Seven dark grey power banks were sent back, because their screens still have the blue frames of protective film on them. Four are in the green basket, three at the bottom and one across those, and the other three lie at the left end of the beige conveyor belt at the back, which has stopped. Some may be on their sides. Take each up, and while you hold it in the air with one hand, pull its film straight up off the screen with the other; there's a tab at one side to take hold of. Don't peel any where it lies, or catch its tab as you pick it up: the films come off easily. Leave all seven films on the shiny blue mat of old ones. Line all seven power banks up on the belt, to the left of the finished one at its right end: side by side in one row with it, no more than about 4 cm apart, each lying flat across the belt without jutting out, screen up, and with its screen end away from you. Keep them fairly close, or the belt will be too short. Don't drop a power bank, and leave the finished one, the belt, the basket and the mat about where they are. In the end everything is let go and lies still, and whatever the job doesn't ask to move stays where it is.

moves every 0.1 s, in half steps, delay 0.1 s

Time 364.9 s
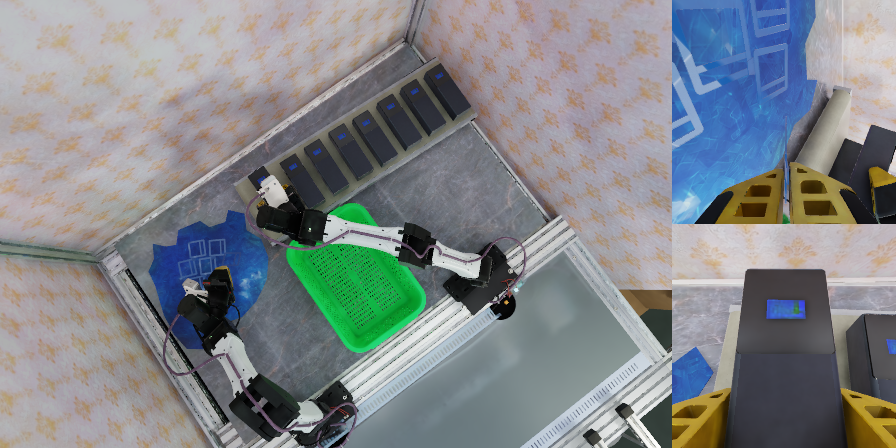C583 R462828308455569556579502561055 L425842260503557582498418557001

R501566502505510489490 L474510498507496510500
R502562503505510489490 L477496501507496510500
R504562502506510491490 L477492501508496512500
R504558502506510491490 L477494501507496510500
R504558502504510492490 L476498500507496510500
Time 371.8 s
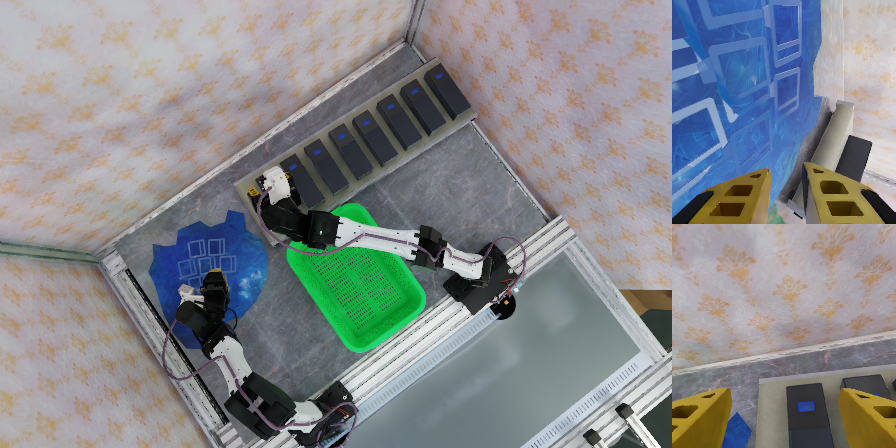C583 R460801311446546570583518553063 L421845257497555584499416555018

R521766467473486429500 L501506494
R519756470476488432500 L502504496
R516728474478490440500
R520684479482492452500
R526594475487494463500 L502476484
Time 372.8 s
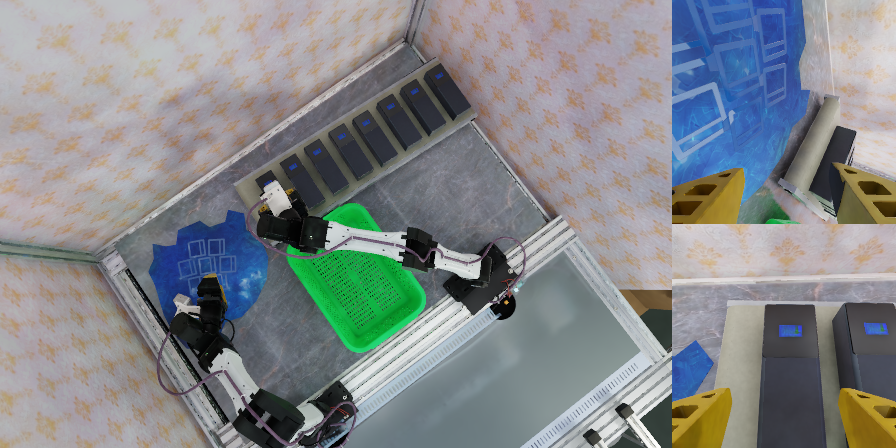C583 R466823302459570559582499558063 L421834251497554584500416554051

R547384456505506504500 L501434494
R545400477507508503500 L501456494
R535430495507508503500 L501472497
R526450502507508500500 L498478501
R522462504507506500500 L495476503
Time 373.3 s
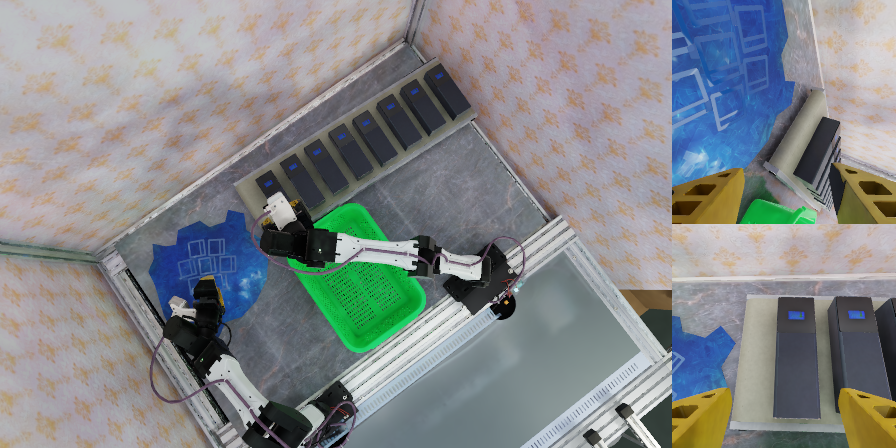C583 R470811293459571557581500558063 L422825249499556583498417556051

R517462503508506502500 L492472506503500505500
R514466503509504503500 L490472507504500507500
R514466503509504503500 L490474507504500507500
R511468502507504503500 L495482503
R508474502505502504500 L497492502
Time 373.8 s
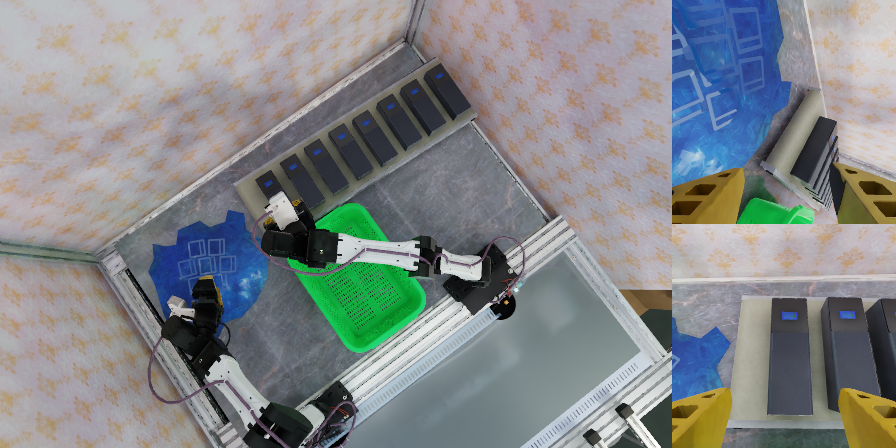C583 R471809293460570559582498557063 L421823249498555583500417555051

R506484501
R503490501
hold
R497508499
R497514499
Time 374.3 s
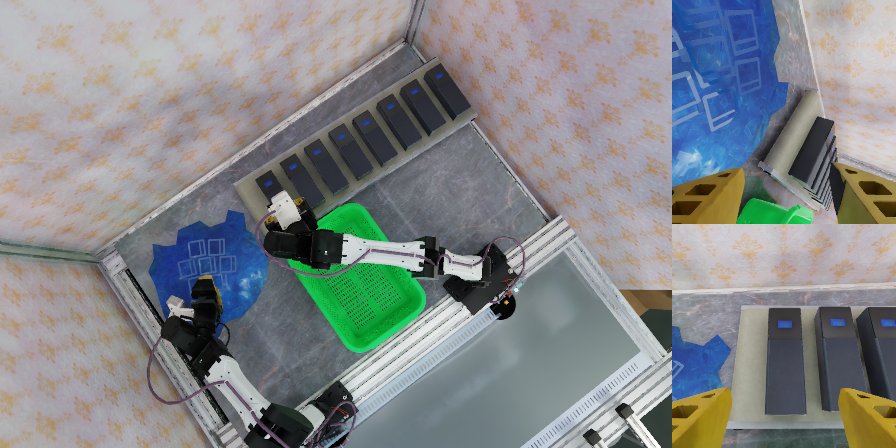C583 R473804294459568561583499556063 L421822249498555584500416555051

R496512501
R494508499
R493500500
R493500500
R493500500
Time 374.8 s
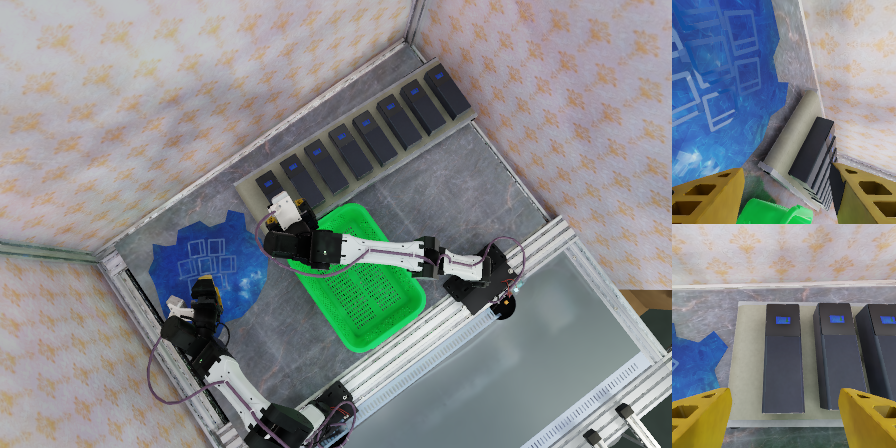C583 R473806294460568561583498556063 L421822249498555584500416555051

R494500499
hold
hold
hold
hold
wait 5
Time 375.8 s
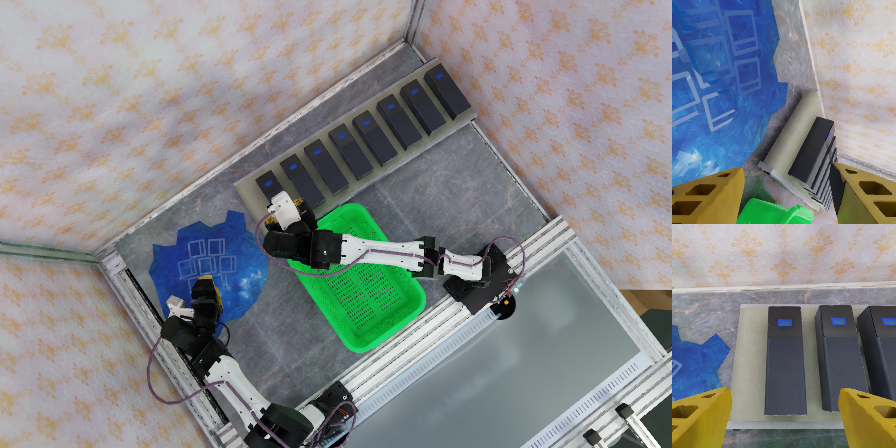C583 R472805294459568561583499556063 L421822249498555584500416555051

R499504498
R500504500
R500504500
R500504500
R500504500
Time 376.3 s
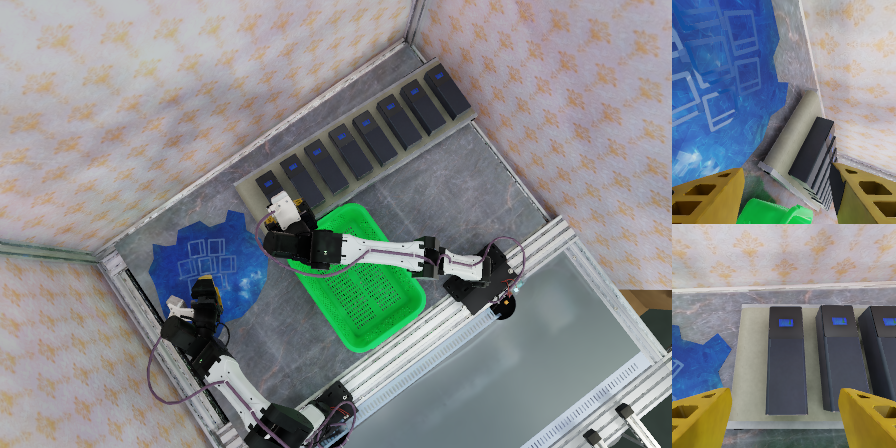C583 R472805294459568561583499556063 L421822249498555584500416555051

R500504500
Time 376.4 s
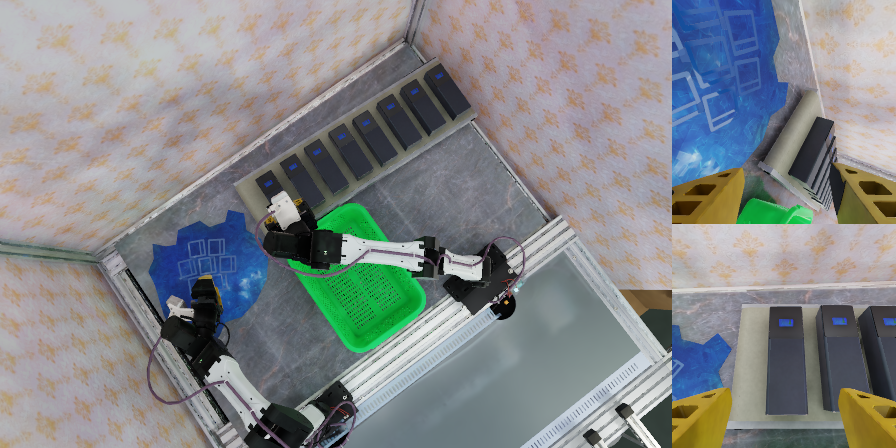C583 R472805294459568561583499556063 L421822249498555584500416555051

done
